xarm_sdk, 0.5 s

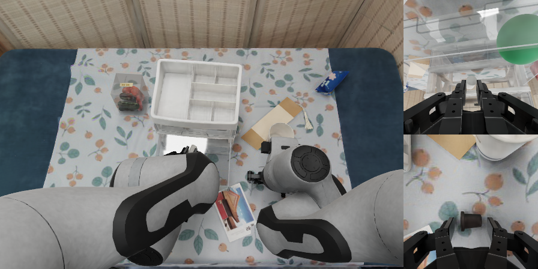R 426 -193 25, 15 5 -99, -8 -99 -6, 49. L 474 19 135, 75 -20 -63, 29 96 3, 16. Camera 223 -18 858, 39 1 -92, -1 -100 -1
right.set_servo_cartesian([426.4, -192.9, 25.3, -176.6, -8.3, -5.1])
right.set_gripper_position(485)
left.set_servo_cartesian([474.5, 18.5, 135.2, 176.9, 51.1, 160.9])
left.set_gripper_position(158)

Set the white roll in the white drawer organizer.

right.set_servo_cartesian([426.6, -192.9, 25.2, -176.6, -8.3, -5.2])
left.set_servo_cartesian([475.8, 24.0, 175.4, 179.2, 46.5, 173.0])
left.set_gripper_position(2)
